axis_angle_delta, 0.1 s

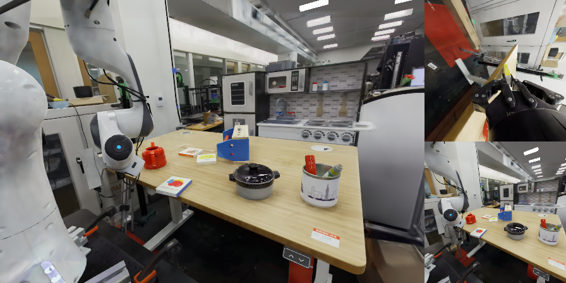R 338 335 37, 33 83 -45, 16 42 89, 16. Camera -24 -431 331, 79 55 -28, 55 -83 -8

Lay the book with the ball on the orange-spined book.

position: 0.8 -1.1 7.1; rotation: -0.49 0.60 -0.63 1.3; gripper: 0.0
